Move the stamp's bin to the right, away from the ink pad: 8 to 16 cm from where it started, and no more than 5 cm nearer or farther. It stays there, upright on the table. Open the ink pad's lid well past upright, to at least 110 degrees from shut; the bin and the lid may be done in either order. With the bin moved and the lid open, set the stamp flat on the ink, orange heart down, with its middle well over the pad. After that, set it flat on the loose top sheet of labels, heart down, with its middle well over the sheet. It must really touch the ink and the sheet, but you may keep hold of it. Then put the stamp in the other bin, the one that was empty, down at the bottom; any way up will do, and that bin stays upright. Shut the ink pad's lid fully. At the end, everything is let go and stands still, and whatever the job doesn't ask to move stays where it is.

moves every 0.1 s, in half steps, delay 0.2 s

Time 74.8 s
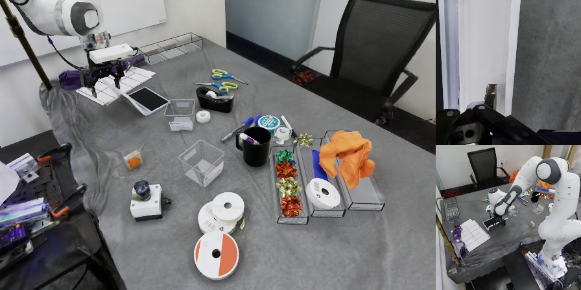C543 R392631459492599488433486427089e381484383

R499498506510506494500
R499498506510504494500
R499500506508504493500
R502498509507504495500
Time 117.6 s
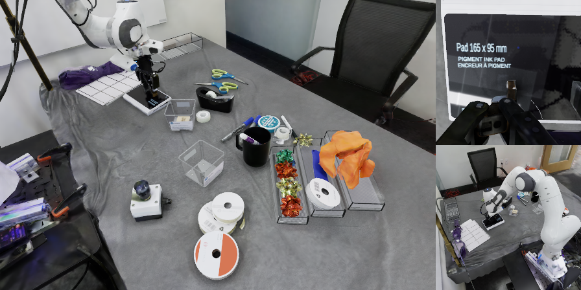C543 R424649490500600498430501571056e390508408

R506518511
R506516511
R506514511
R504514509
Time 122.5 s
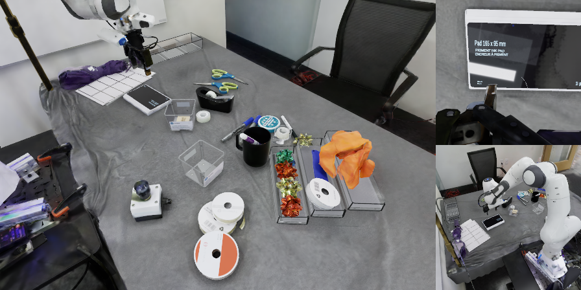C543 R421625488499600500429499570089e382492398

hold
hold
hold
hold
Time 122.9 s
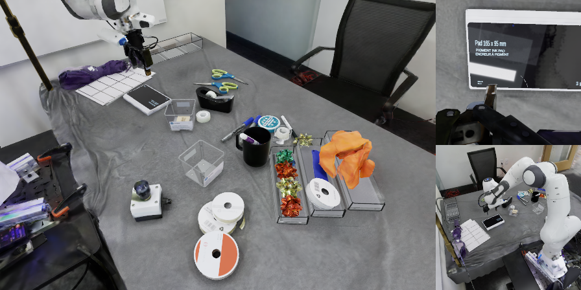C543 R421625488499600500429499570089e382492398

hold
hold
hold
hold
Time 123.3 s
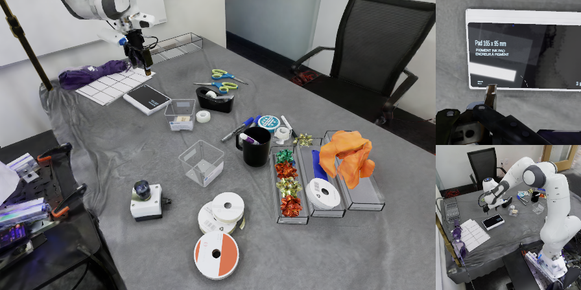C543 R421625488499600500429499570089e382492398

done
